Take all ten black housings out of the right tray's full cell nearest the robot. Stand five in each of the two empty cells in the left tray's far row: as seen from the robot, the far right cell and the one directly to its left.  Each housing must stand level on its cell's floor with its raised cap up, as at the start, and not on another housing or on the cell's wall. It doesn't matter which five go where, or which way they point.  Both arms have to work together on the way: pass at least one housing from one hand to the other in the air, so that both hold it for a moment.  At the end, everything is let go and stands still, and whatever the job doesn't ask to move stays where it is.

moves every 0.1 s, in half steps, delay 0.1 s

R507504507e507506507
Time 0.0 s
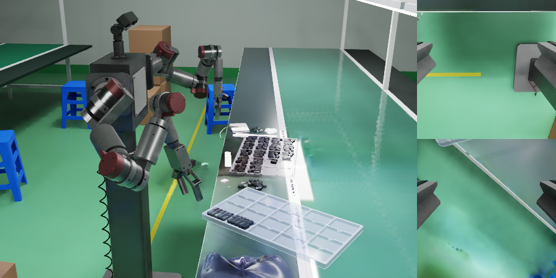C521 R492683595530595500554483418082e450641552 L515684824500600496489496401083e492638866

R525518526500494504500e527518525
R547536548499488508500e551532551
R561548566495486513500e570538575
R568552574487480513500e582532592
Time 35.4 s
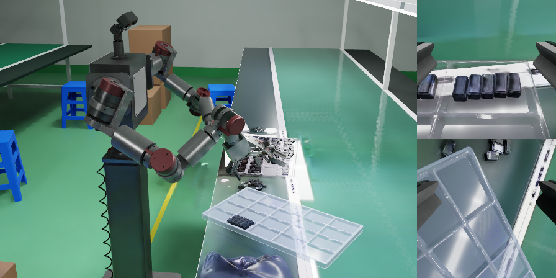C521 R544685656534582545582450529081e473648581 L592699717589541479477500403081e494643793

hold
hold
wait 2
L501498506500500502500e505498506
L498490520501498506500e518490522
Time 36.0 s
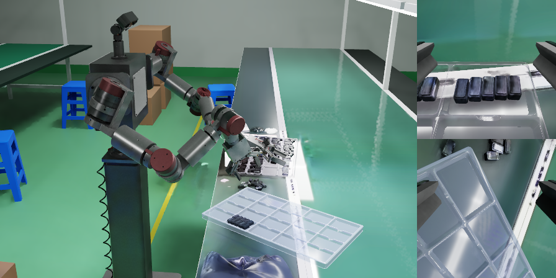C521 R544685656534582545582450529081e473648581 L592699718589542479477500403081e495643794

L496478537501498510500e532482543
L493464549501498512500e540474556
L491454551501498510500e538472560
L490452545501500508500e530474553
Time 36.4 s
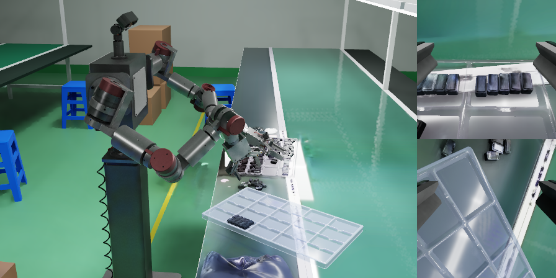C521 R544685656534582545582450529081e473648581 L590694724585548480478499402081e501640802

L495466531e520482536
L502484516e508492515
L500496504
hold
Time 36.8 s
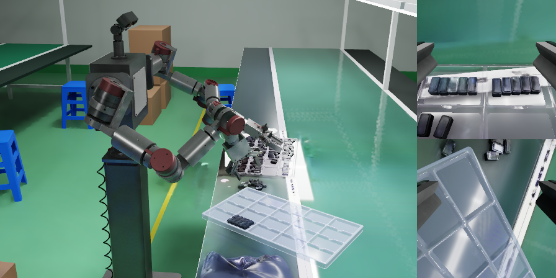C521 R544685656534582545582450529081e473648581 L589688729584550480478499402081e505636808

hold
hold
hold
hold
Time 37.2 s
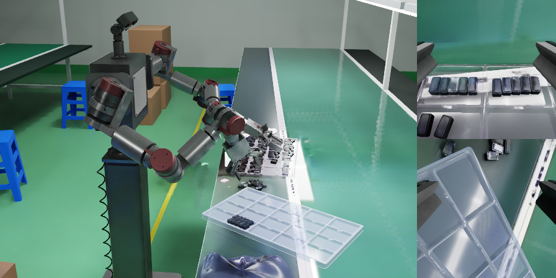C521 R544685656534582545582450529081e473648581 L589688729584550480478499402081e505636808

hold
hold
hold
hold
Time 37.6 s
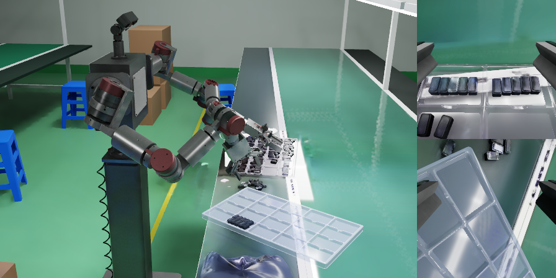C521 R544685656534582545582450529081e473648581 L589688729584550480478499402081e505636808

hold
hold
hold
hold
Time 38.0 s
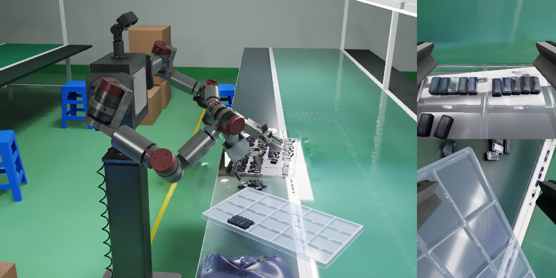C521 R544685656534582545582450529081e473648581 L589688729584550480478499402081e505636808

done
